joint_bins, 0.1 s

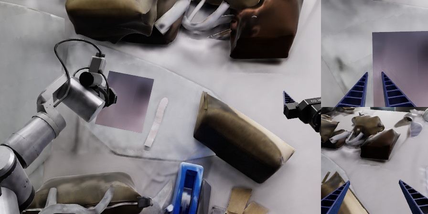R joints -23 -37 -11 -104 -47 68 -97, 538 -315 237, 78 23 -58, 27 -96 -3, 103. L joints -59 41 -60 -55 59 49 62, 550 242 31, 42 -4 -91, -9 -100 0, 30. Camera 144 17 1126, 33 3 -94, 10 -99 0

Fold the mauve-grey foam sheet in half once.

128 128 128 128 128 128 128 255 128 127 128 129 128 127 129 62
